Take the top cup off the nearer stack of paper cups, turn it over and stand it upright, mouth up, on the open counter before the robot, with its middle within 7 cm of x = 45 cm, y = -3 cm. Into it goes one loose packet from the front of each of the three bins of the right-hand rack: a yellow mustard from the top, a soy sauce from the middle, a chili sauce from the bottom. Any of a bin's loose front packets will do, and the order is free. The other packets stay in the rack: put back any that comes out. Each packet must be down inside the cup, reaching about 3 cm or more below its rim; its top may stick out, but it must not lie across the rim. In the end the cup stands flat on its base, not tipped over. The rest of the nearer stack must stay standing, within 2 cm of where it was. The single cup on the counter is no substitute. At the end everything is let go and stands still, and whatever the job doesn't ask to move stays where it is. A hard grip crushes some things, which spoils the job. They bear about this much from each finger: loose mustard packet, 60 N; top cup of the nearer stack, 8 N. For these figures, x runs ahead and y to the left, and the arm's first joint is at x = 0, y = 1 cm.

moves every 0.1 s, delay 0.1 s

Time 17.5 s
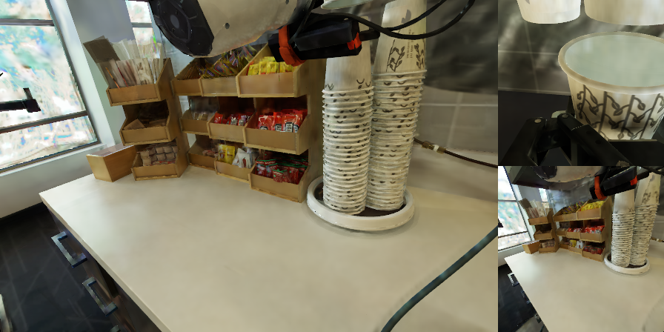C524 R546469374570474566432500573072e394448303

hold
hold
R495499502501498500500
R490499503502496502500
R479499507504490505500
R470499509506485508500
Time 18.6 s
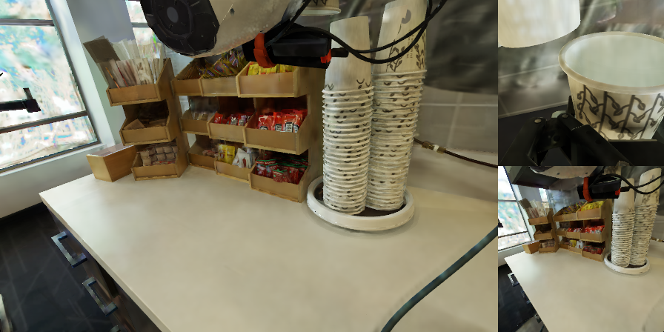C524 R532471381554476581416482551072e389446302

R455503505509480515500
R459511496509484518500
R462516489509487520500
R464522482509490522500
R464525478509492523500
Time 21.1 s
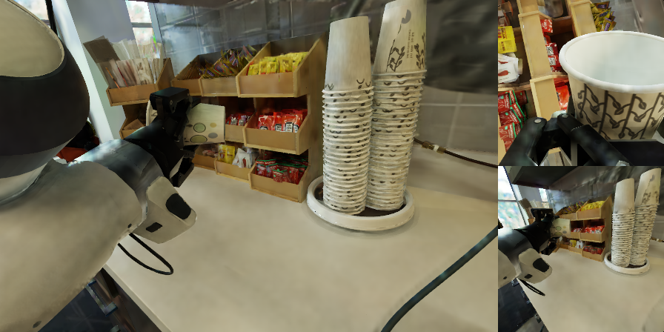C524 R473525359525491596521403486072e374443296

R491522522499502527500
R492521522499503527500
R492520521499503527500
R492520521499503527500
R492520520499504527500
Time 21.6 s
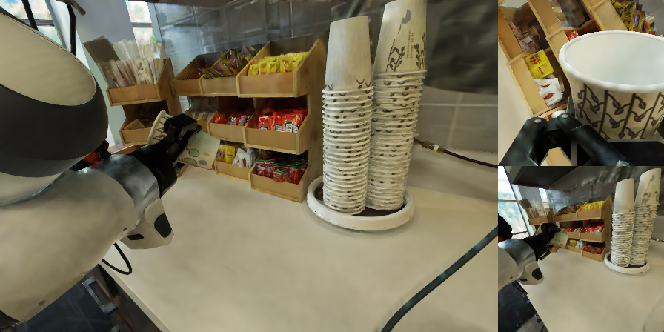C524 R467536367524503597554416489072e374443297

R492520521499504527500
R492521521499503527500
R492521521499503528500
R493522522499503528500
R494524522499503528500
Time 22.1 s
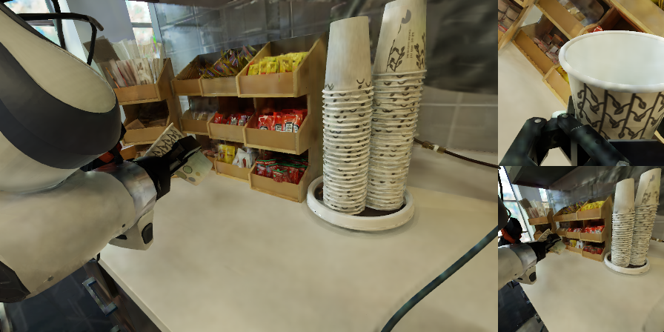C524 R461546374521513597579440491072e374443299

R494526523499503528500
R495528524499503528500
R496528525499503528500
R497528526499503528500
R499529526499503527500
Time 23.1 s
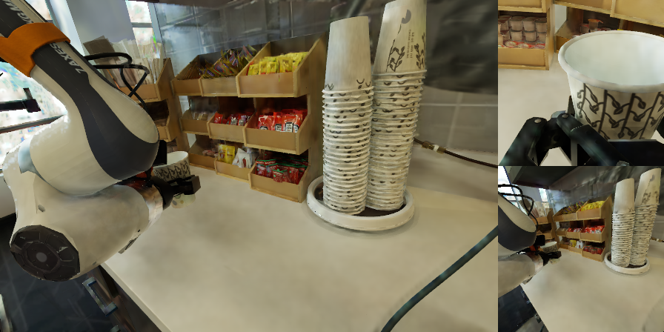C524 R450565385508526596600495493072e386445303

R512519510499503504500
R512517509500503502500
R513515509500503501500
R512513508
R512512508500503499500
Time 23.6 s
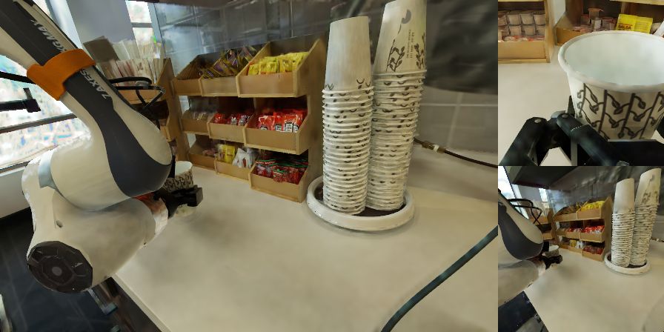C524 R450571386507527596600501493072e393447305

R512512507500503498500
R512511507500502498500
R512510507500502498500
R512507507500502498500
R512504506500502497500
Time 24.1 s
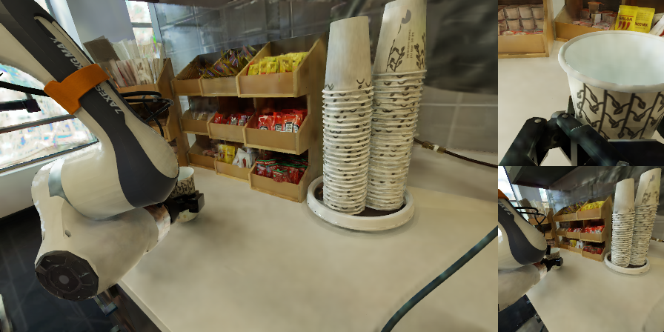C524 R450575386507527596600502492072e397449306

R512502506500502497517
R512501506500503497517
R512501506500503498515
R511501505500503498506
R509502505
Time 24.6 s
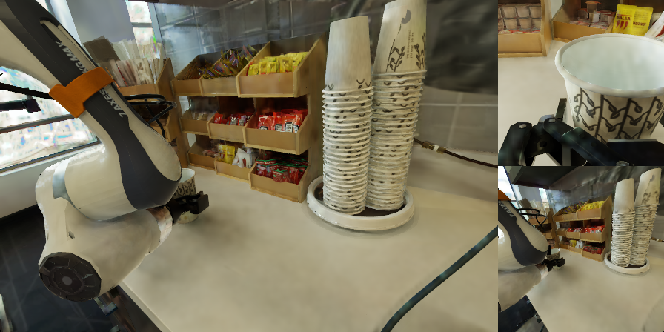C524 R451575387508526596600501491089e398449306

R506503503
R504503501
R502502499
R501501498
hold
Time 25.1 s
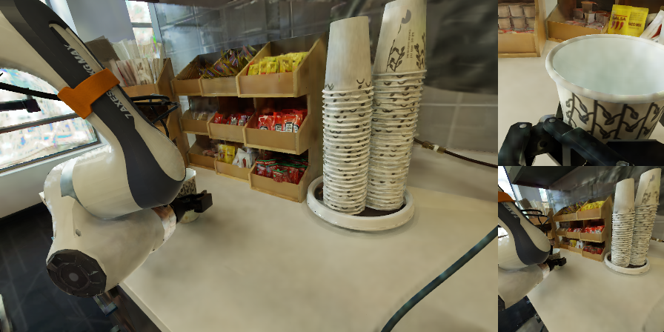C524 R453576388510526596600500490089e399450307

hold
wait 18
R498498497
R498497494
R497495485
R496493476
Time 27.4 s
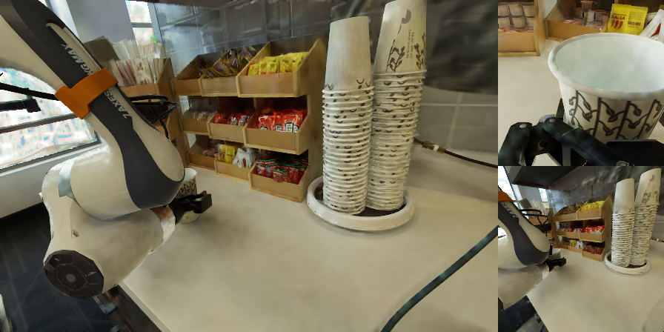C524 R452576388510527596599500490089e399450306

R495491465
R494487457
R496483454
R499480454502503501500
R511477459501506502500
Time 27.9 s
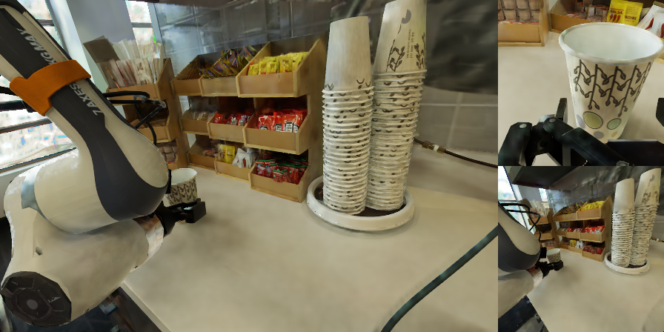C524 R451575376510529595599498490089e394448303

R521475464500509502500
R519478475500508502500
R526480481498510502500
R532483484497512503500
R537485486497513503500
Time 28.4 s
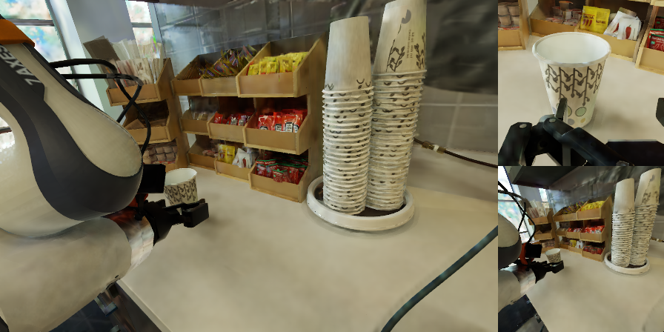C524 R458568365520531593598498480089e385445299

R544486495497514503460
R549489505497515503460
R546492511498514503460
R544497521498513503469
R544501526499513503479
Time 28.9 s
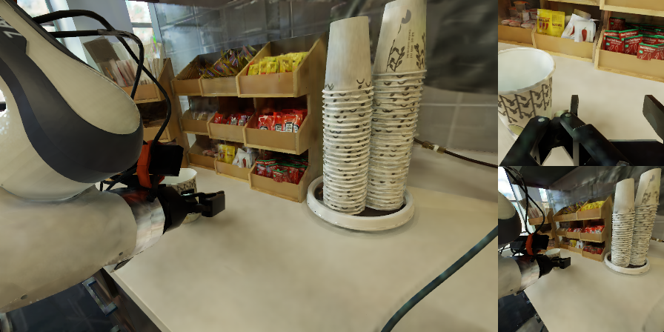C524 R472563364535535587593498463063e381444300

R545505530499513503488
R547508533499512504500
R548511534498512504500
R548512532498512503500
R540513525498509502500
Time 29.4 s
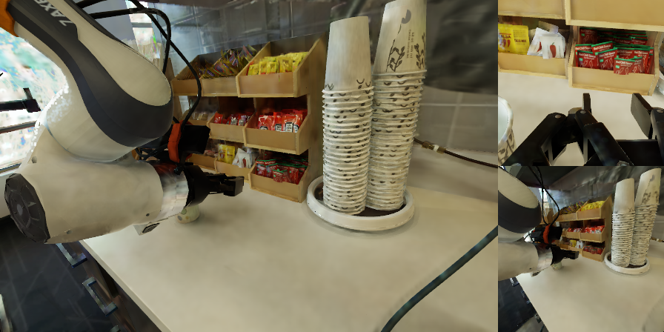C524 R485561374548537580586499449046e385445303

R536514521499508502500
R532514517499507501500
R530513515499506501500
R527512514498505501500
R524511513498505501500
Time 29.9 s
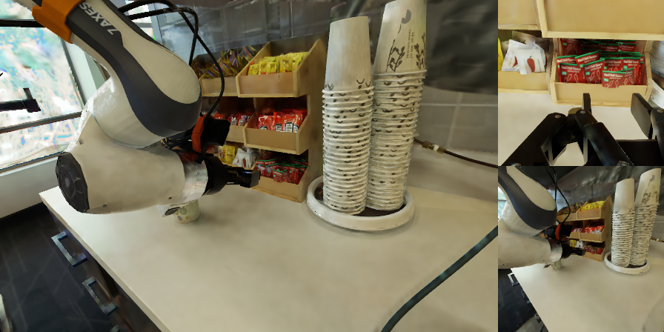C524 R494562380554539575581500442046e391447306

R522510512498504501500
R518510509499503500500
R517510508499503500500
R517510507499503500500
R517510508499503501500
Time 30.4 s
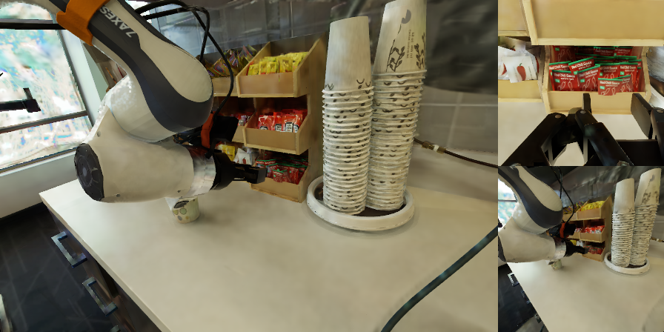C524 R497562383556539573579500439046e395448308

R517510508499503501500
R515510507
R513510505
R511510504
R510510503
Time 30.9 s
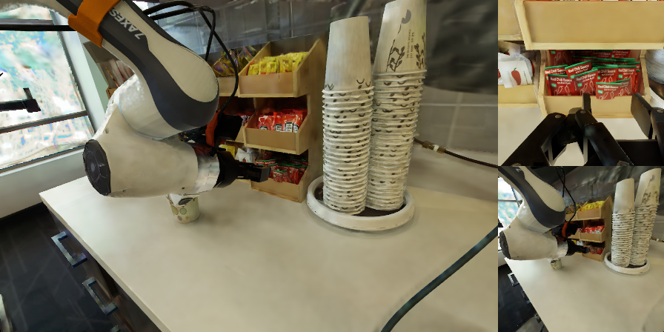C524 R499563385558540571578500437046e396449309

R510509503
R509508502
R507506502
R504504501
R502501500
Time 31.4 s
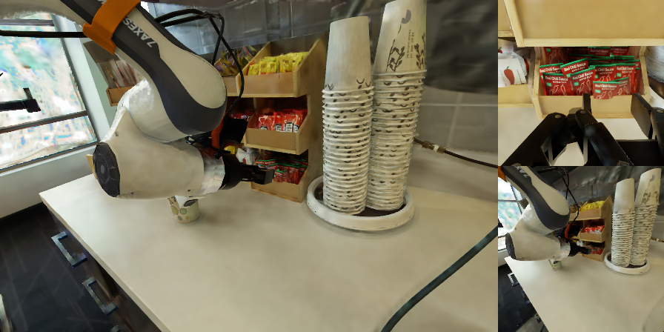C524 R502565386558541571577500437046e399450309

hold
R499497498
R499497498
R499497498
R499497498
R499497498
R498497498
R498497498
R498498499
R498499499
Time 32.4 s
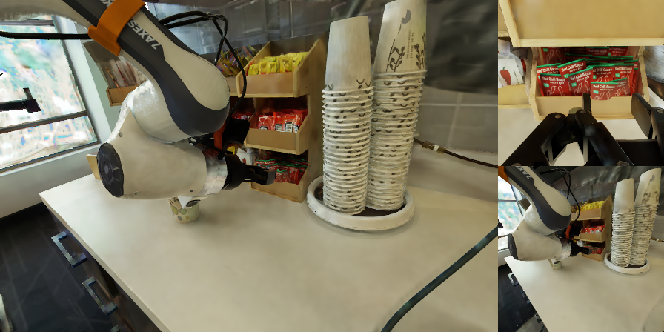C524 R503565386558541570577500436046e400451310

R497500499
R497501499
R497501499
hold
hold
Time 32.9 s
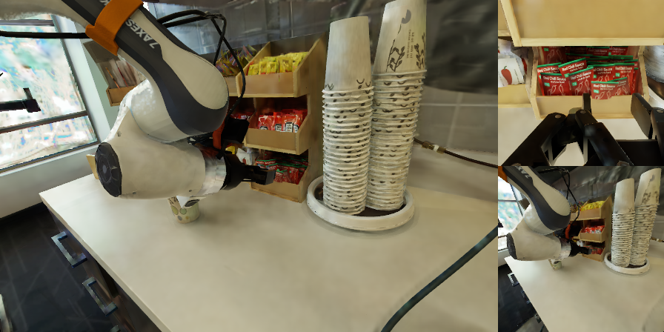C524 R502565385558541570577500436046e400451310

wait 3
R503502503
R505504505500501500500
R510511510500502500500
R515517515500503500500
R515517515
R518520518500502500500
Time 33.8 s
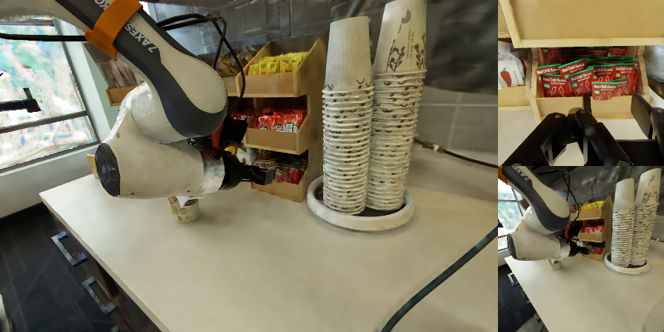C524 R502566386560540569576500435046e400451310

R520520519
R518517518
R518515518
R517512517
R515510516499501500500
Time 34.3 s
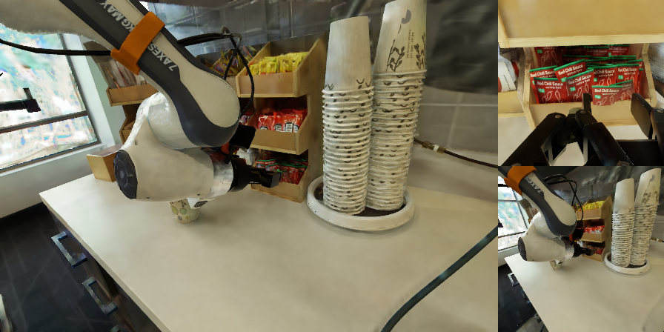C524 R506569390561539569575501434046e406454312

R514510515
R513511515
R513511514
R512511513
R511511511
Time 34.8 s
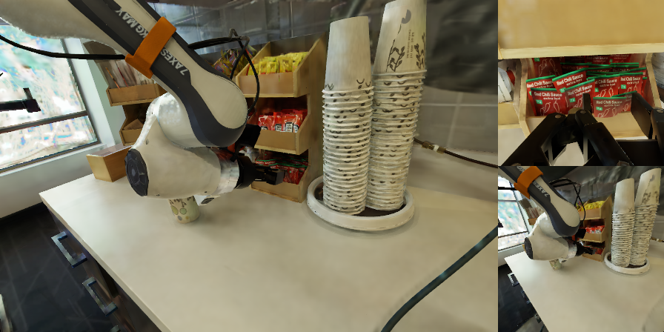C524 R509569393562539569574501433046e408455313

R509511509
R508511508
R507510507
R506510507
R506510506497500501473
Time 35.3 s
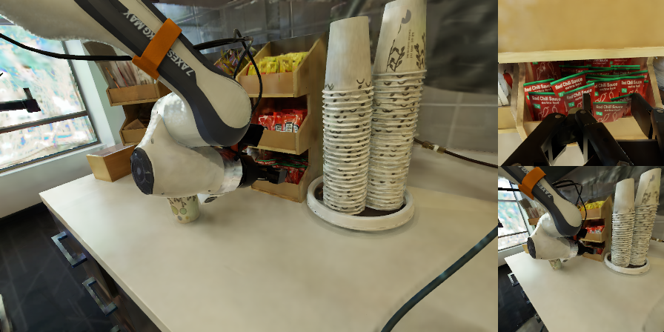C524 R510569394562539569574501433046e409456314

R506510506497500501473
R505509506498500500475
R505507504499500500484
R503507500499500500486
R501507498499500501487
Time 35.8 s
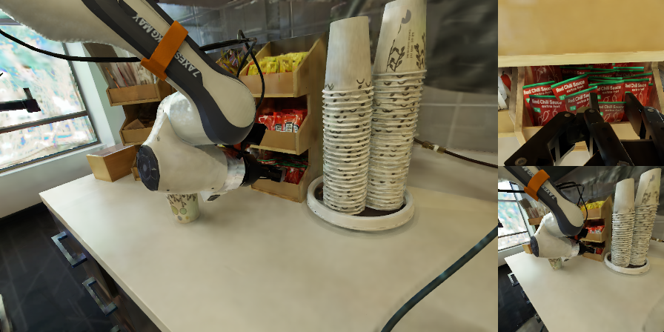C524 R511570396562539568574500433033e411457315

R500507498499500501487
R500507498
R500507498
R500507497
R500507497
R500507497
R500507497
R500507497
R500507497
R500507497
R500507497
R500507497
R500507497
R499504497
R499501496
R498492495
R496483493
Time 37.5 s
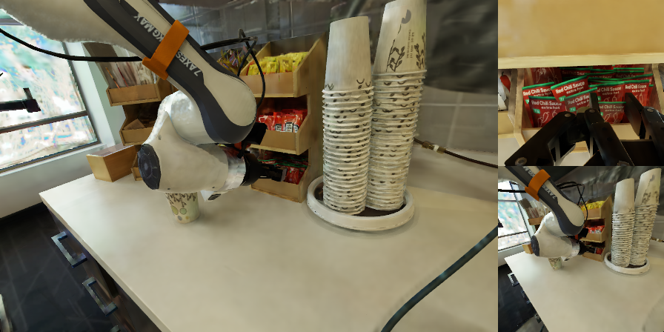C524 R512570397562540568574500433032e411457315

R492474489
R488464486
R477458482499497502490
R466455478498495503490
R453454476493491506490
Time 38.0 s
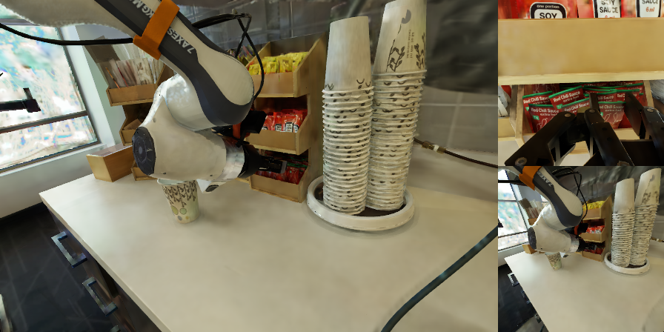C524 R511564395561542567574499433032e406455313

R443453476490488509490
R437455476487486511490
R449464480490490508490
R448469481490491508490
R457481483492493507490
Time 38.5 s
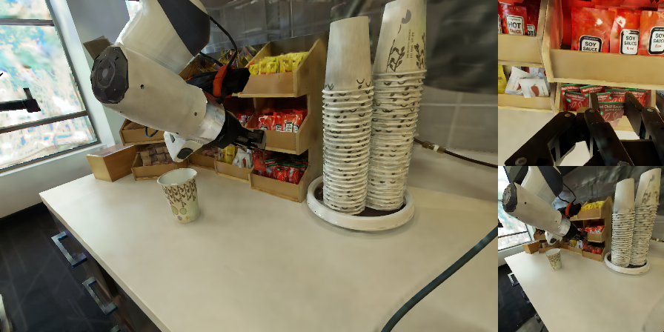C524 R498549391547556568583498445032e388447309

R451488484491493508490
R445491485490492508490
R441492487489491509490
R435494487489491509490
R431497487489492509490
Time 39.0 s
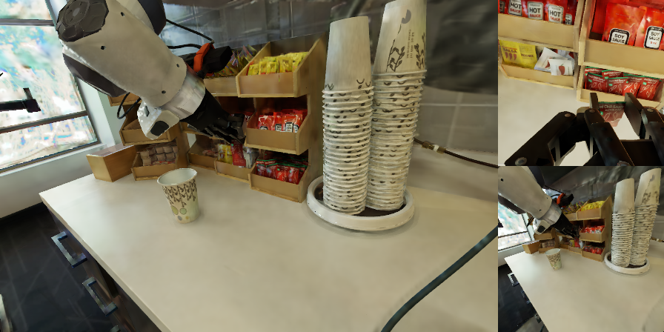C524 R486543388537567565589497454032e374444305

R429501485489492508490
R441504484491495507490
R445505482491495507490
R450506482491496507490
R453507482491496507490
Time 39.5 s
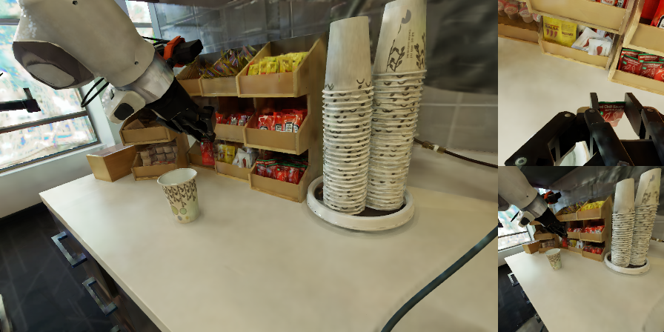C524 R469541388527575561592497462032e359444301

R458508482491497506490
R463508481492498505490
R469509481492499505490
R473510481493499505490
R476510481493499505490
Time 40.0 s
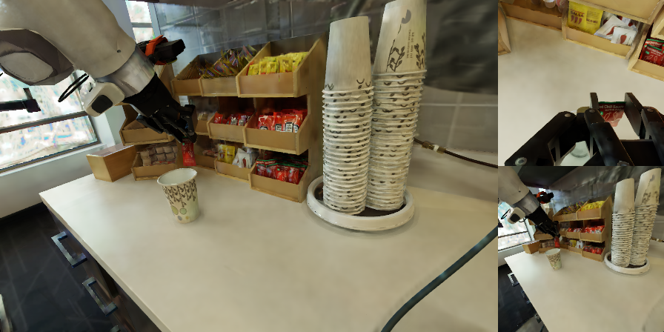C524 R459540388522579557594498467032e350445299

R477510481493500505490
R478510481493500504490
R478510482493500504490
R480510482494500504490
R483511482494501504490
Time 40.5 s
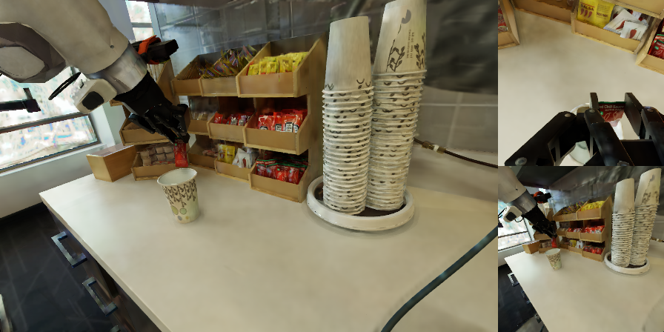C524 R455540388520581556595498469032e346446299

R486511482495501504490
R488511482495501504490
R489511482495501504490
R489511483495501504490
R490509485496502503490
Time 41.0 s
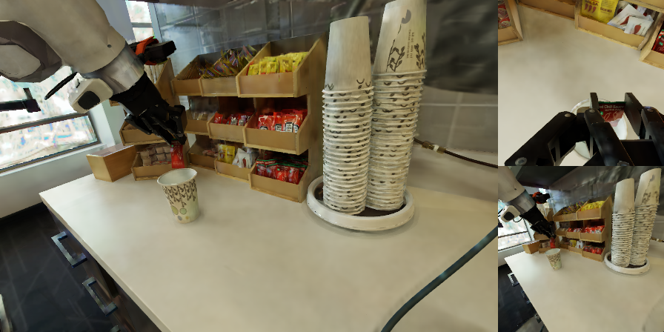C524 R453541386519582554595499469032e344447299

R492505490498501501490
R495502495
R498500499
hold
R501500502
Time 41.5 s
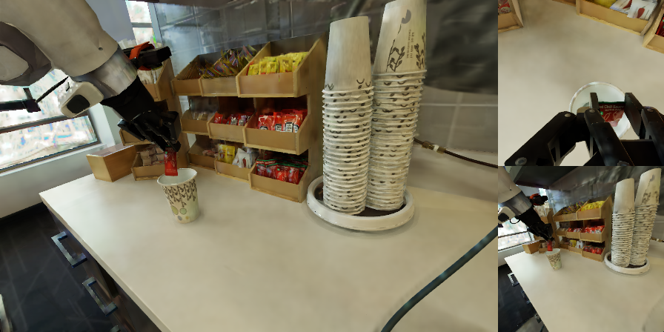C524 R451543382518584551595499468032e341448299

R502500503
R502500503
R502500503
R502500503
R502500503
R502500503
R502500503
R502499503
R502499502
R502499501
